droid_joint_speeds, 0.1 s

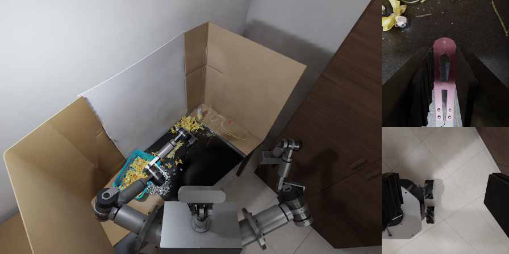R joints 136 -71 -55 -107 13 148 -6, 342 -439 124, 0 0 -100, 2 -100 0, 72. L joints 7 108 -82 -37 -11 74 2, 580 22 50, 30 -31 -90, -73 -69 0, 18. Camera -163 24 1342, 55 2 -83, 1 -100 -1

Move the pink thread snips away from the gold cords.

[0.09, 0.04, -0.03, 0.08, -0.01, 0.03, -0.01, 0.06, -0.04, 0.02, 0.01, -0.02, 0.00, 0.07, -0.03, 1.00]
